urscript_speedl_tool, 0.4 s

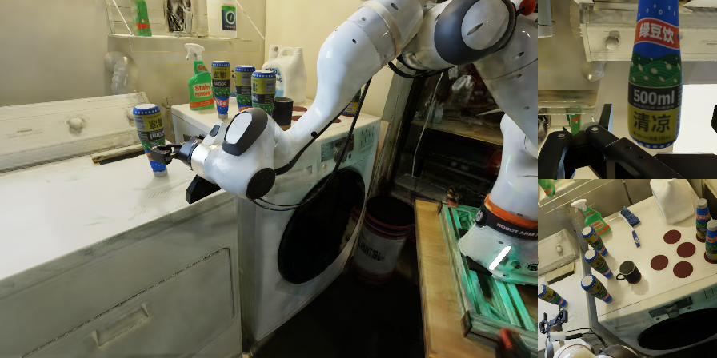R -256 261 657, -74 4 67, -67 1 -74, 88. Camera 308, 2 49 87, 100 -4 0

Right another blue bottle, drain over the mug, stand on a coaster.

speedl(in_tool([-0.001, 0.000, 0.000, -0.01, 0.00, 0.01]), a=5)
rq_move(0)
